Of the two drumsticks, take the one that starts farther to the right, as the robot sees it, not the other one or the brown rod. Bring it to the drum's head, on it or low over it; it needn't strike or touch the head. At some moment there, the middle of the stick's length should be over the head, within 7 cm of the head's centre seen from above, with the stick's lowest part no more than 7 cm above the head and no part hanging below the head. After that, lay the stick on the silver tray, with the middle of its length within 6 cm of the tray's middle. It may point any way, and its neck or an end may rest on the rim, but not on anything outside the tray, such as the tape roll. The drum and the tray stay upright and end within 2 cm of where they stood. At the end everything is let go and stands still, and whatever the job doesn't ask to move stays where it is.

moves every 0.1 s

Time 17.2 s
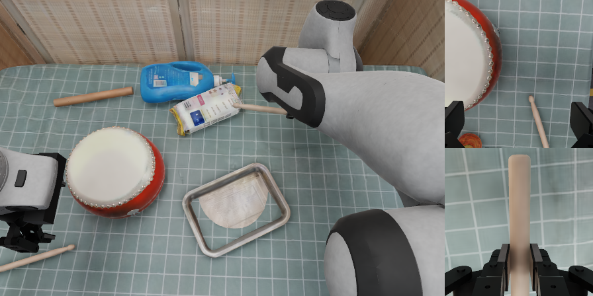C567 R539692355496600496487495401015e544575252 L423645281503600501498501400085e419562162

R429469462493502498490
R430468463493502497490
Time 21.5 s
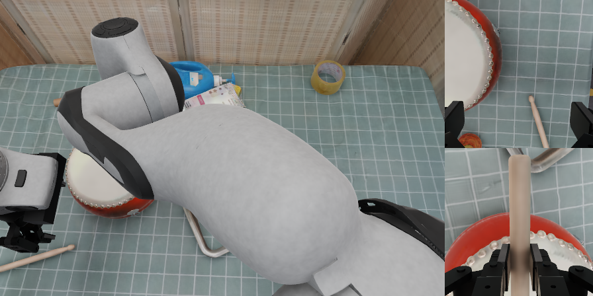C567 R457678319498598479483479404015e522571241 L423645281503600501498501400085e419562162

R593493456509498499490
R593495454510498499490
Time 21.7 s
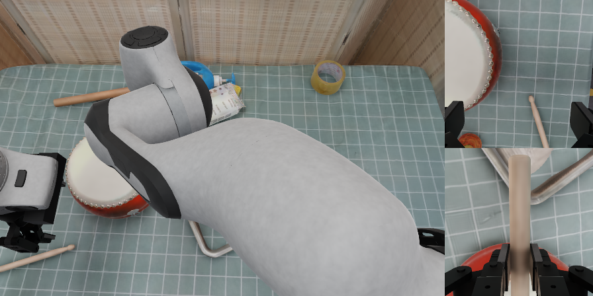C567 R469677315498598482483482403015e527565234 L423645281503600501498501400085e419562162

R591499454510498500490
R590503454510497499490
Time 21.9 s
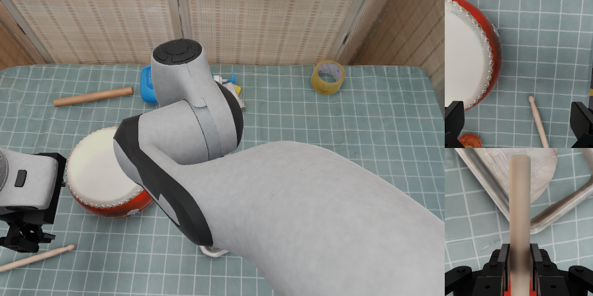C567 R482677311498599485483485403015e532560226 L423645281503600501498501400085e419562162

R586514455510497499490
R582523457510497499490
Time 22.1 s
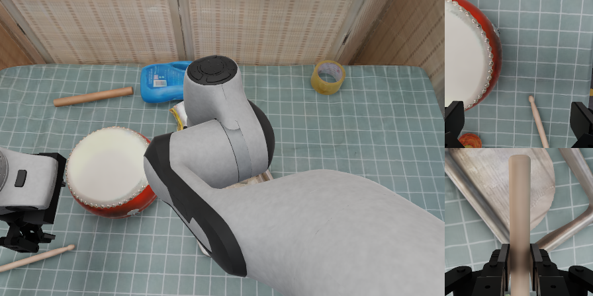C567 R494679306498599489483489402015e536557219 L423645281503600501498501400085e419562162

R569538463509497499490
R557549468509497498490
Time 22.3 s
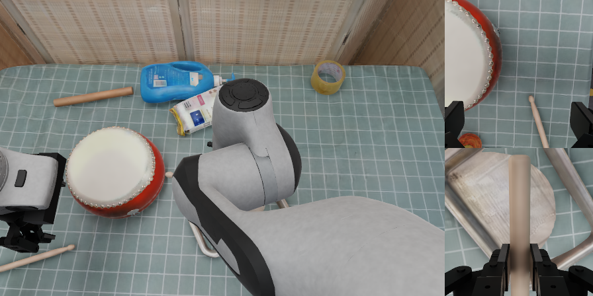C567 R504684302498600493483492402015e538555215 L423645281503600501498501400085e419562162

R542556475508497498490
R531558480507497498490
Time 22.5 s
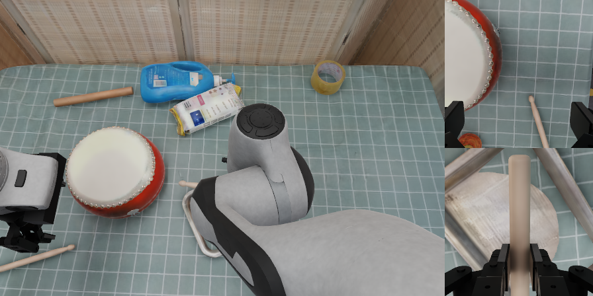C567 R510692299499600496483496401015e539556215 L423645281503600501498501400085e419562162

R521556486505497499490
R516555491503497499490
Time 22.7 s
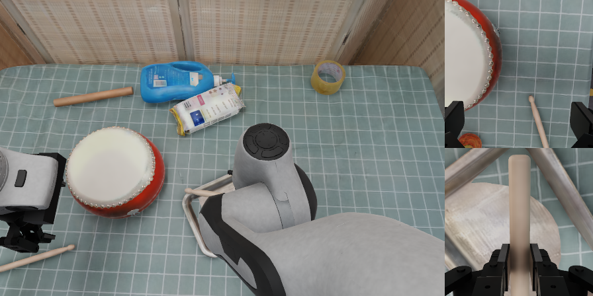C567 R512699297499600498483498401015e538556219 L423645281503600501498501400085e419562162

R512551495502498499490
R509547497
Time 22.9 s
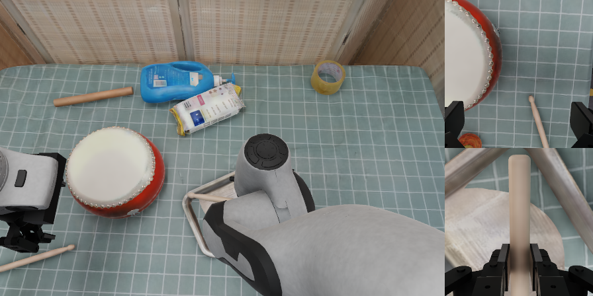C567 R513706297500600499484499401015e537558224 L423645281503600501498501400085e419562162

R507540498
R506534498
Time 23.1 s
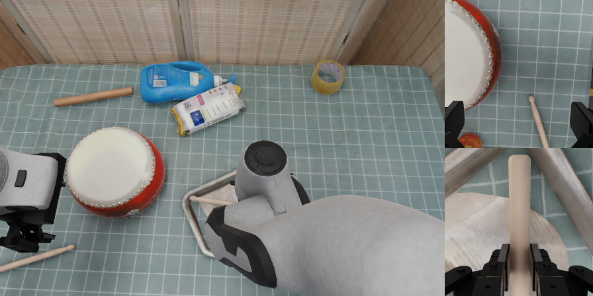C567 R514712296500600499485499401015e536561229 L423645281503600501498501400085e419562162

R504525499
R503519501
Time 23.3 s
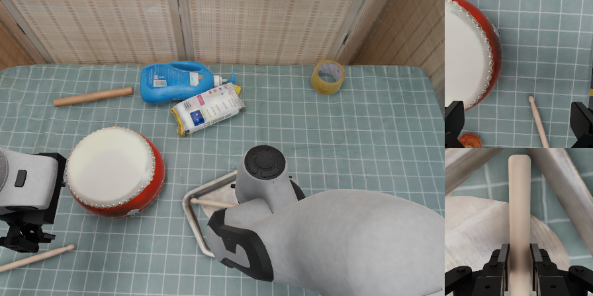C567 R514715296500600498485498401015e535562232 L423645281503600501498501400085e419562162

R503511501
R503507501
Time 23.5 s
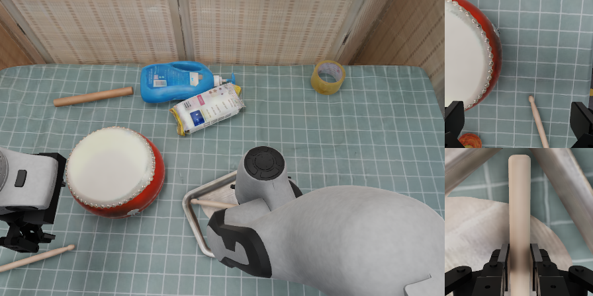C567 R514717296500600498485498401015e535563234 L423645281503600501498501400085e419562162

R503504501
R503503500
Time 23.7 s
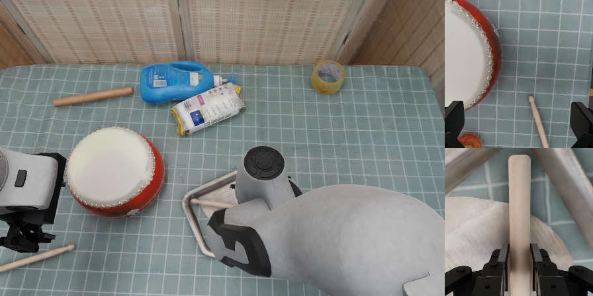C567 R514717296500600498485498401015e535563234 L423645281503600501498501400085e419562162

R503503500
R503503499
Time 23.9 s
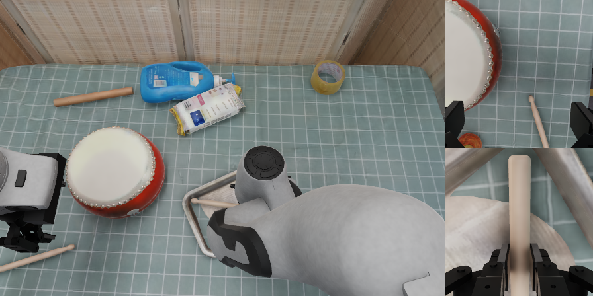C567 R514717297500600499485499401015e535563234 L423645281503600501498501400085e419562162

R503503498
R503503497
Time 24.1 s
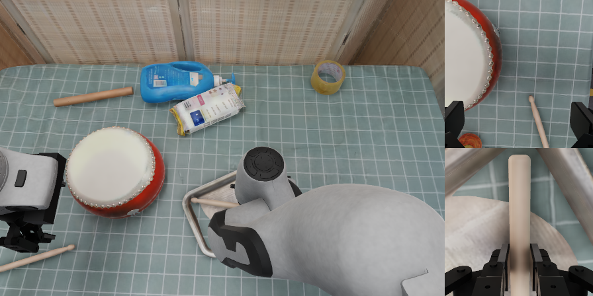C567 R514717297500600500485500401015e535563234 L423645281503600501498501400085e419562162

R503502497
R502501497
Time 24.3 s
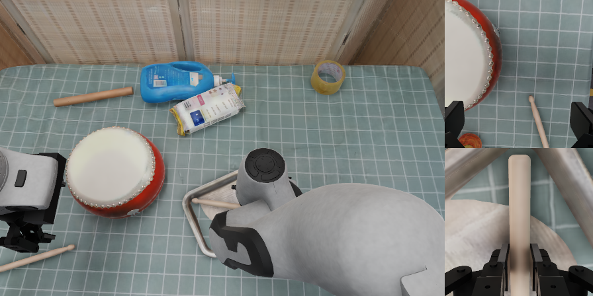C567 R515718297500600500485500401015e535563235 L423645281503600501498501400085e419562162

R500499498
R499499498
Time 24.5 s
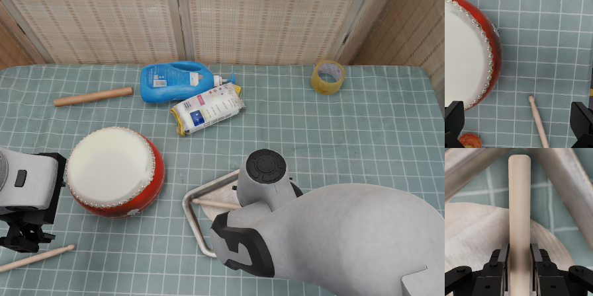C567 R515718297500600500485500401015e535564235 L423645281503600501498501400085e419562162

R498498499
R498498499
R498498500
R499498500
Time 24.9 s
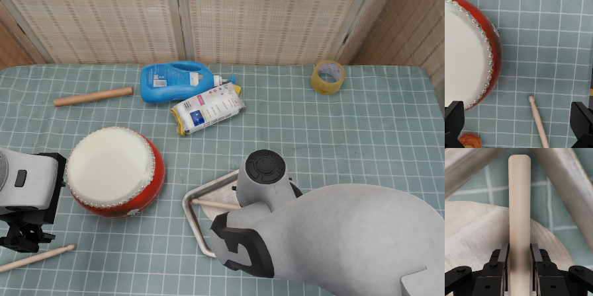C567 R515718296500600500485500401015e535564235 L423645281503600501498501400085e419562162

hold
hold
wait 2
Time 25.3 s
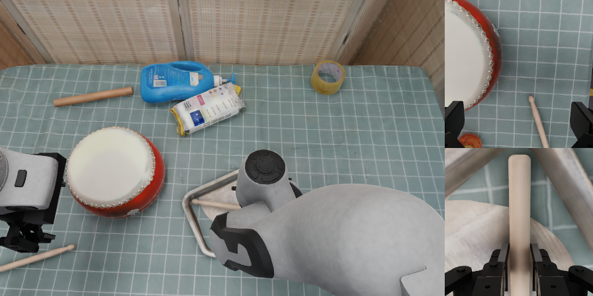C567 R514718296500600500485500401015e535564235 L423645281503600501498501400085e419562162

R500498500500500500531
R500498500500500500531
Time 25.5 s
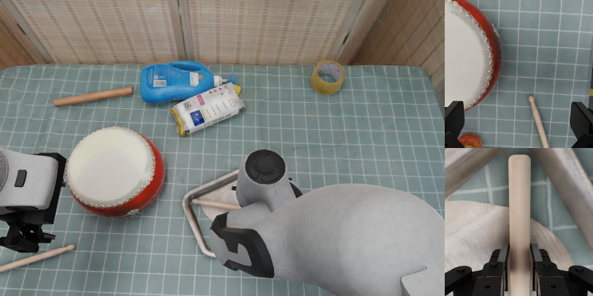C567 R515718296500600500485500401021e535563235 L423645281503600501498501400085e419562162

R500498500500500500531
R500498500500500500521
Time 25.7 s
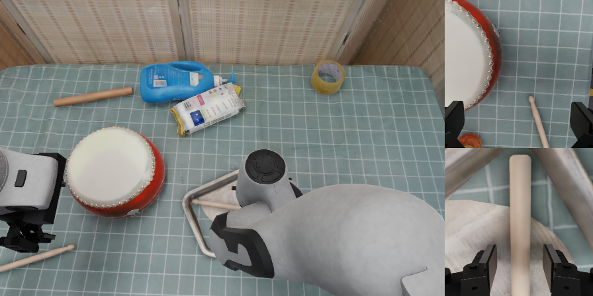C567 R514718297500600500485500401038e535563235 L423645281503600501498501400085e419562162

R500499499500500500509
hold
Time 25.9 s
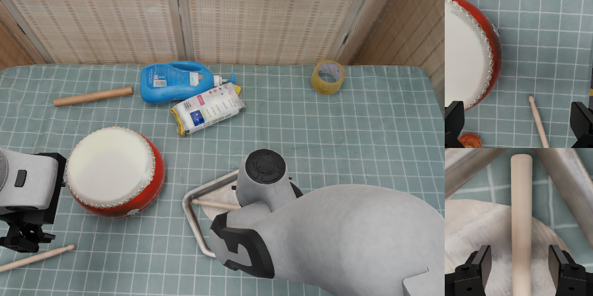C567 R514718297500600500485500401047e535563235 L423645281503600501498501400085e419562162

hold
hold
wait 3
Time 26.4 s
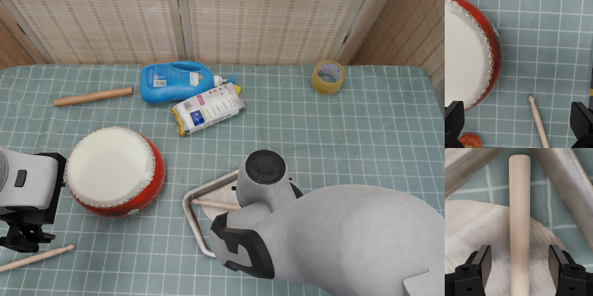C567 R514718296500600500485500401047e535563234 L423645281503600501498501400085e419562162

hold
R500487500
R500474501
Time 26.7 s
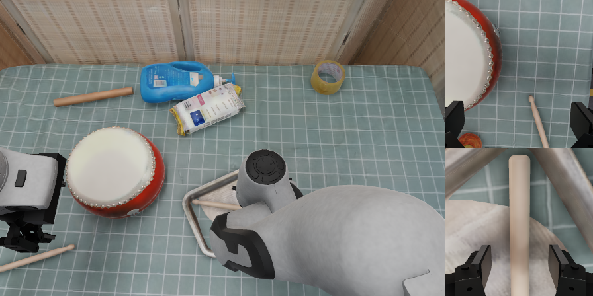C567 R514717297500600500485500401047e535563234 L423645281503600501498501400085e419562162

R500457500
R501444499
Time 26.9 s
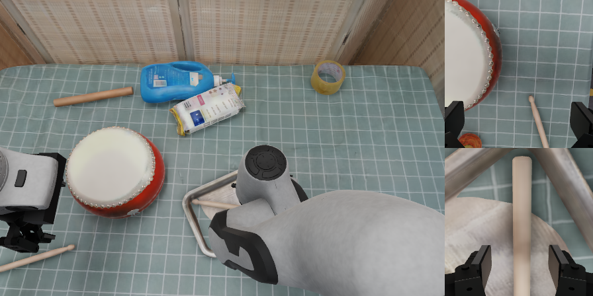C567 R514714297501600500485500401047e536561231 L423645281503600501498501400085e419562162

R501439498
R500441496
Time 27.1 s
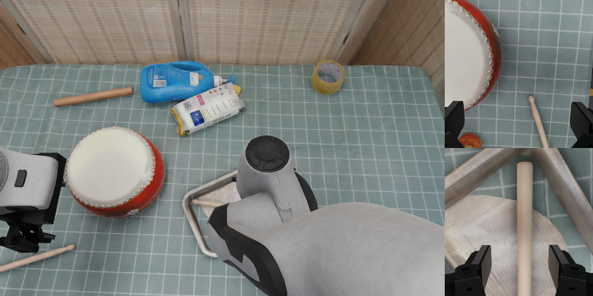C567 R515703298502600501485501401047e538557222 L423645281503600501498501400085e419562162

R499449495
R498459494
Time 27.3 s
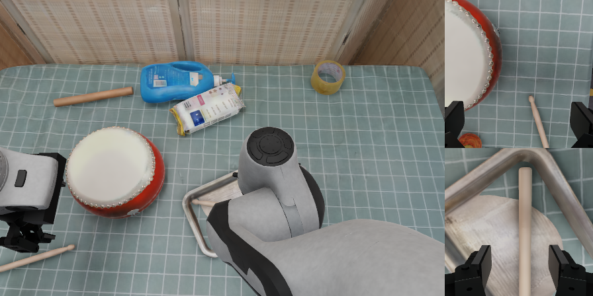C567 R515695298503600502485502401047e540555214 L423645281503600501498501400085e419562162

R497475495498500503500
R496489495498500503500
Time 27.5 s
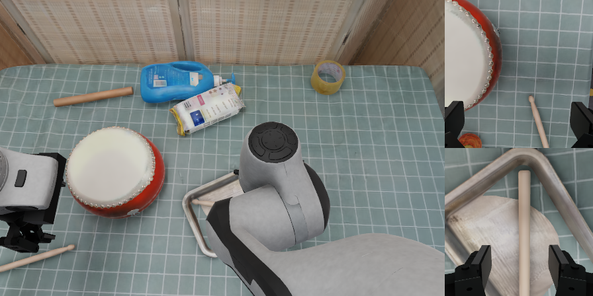C567 R516690297503600502485502401047e541554210 L423645281503600501498501400085e419562162

R495498496498499503500
R495503497498499503500
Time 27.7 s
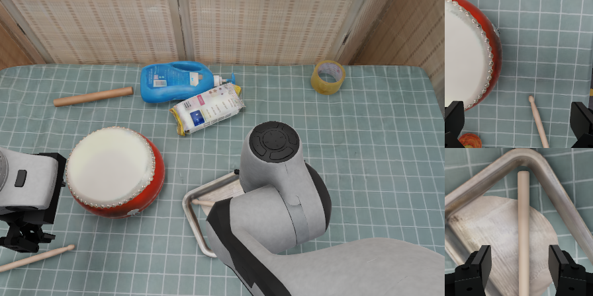C567 R516689297503600502485502401047e541554209 L423645281503600501498501400085e419562162

R495503497498499503500
R494502498498499503500
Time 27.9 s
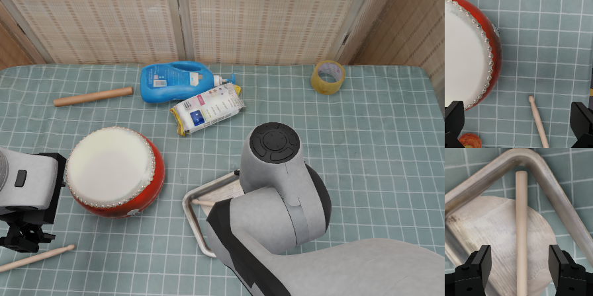C567 R516690297502600501485502401047e541554209 L423645281503600501498501400085e419562162

R495502500498499503500
R496501500
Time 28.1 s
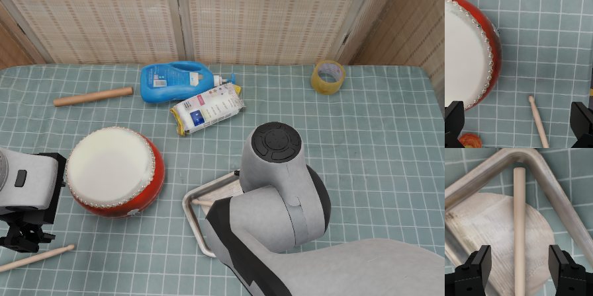C567 R515690296501600501485501401047e541554209 L423645281503600501498501400085e419562162

R498501501
R499501502
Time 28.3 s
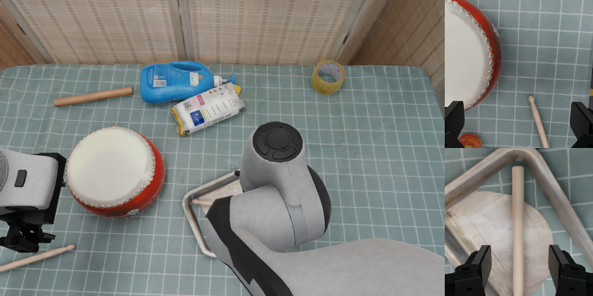C567 R515690296500600500486500401047e541554209 L423645281503600501498501400085e419562162

R499501502
R499501502
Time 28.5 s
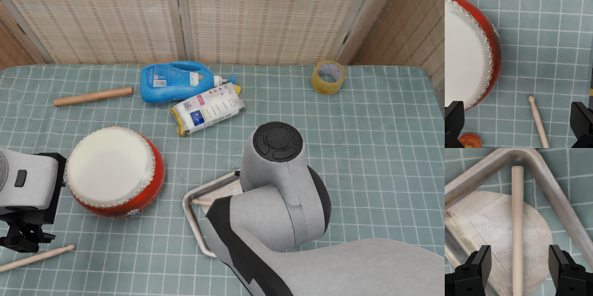C567 R515690296500600500486500401047e541554209 L423645281503600501498501400085e419562162

R499501503
R499501503
R499501503
R499501502
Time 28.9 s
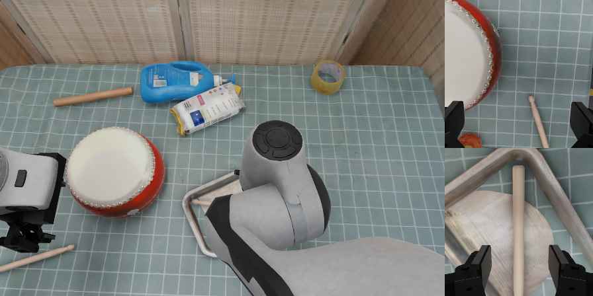C567 R515690296500600500486500401047e541554209 L423645281503600501498501400085e419562162

hold
hold
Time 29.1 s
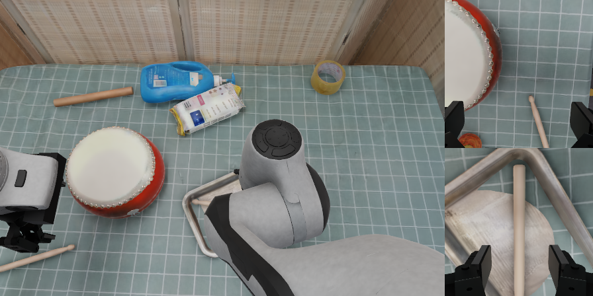C567 R514690297500600500486500401047e541554210 L423645281503600501498501400085e419562162

hold
hold
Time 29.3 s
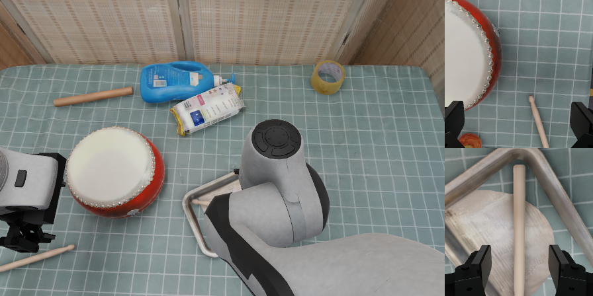C567 R514690297500600500486500401047e541554210 L423645281503600501498501400085e419562162

hold
hold
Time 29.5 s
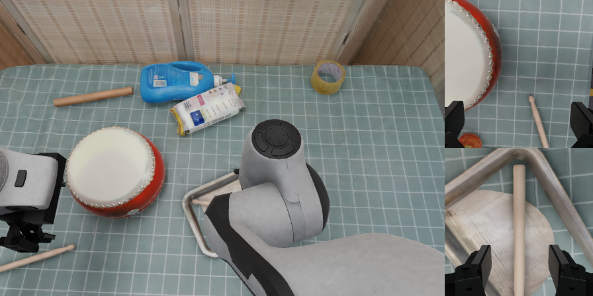C567 R514690297500600500486500401047e541554210 L423645281503600501498501400085e419562162

hold
hold
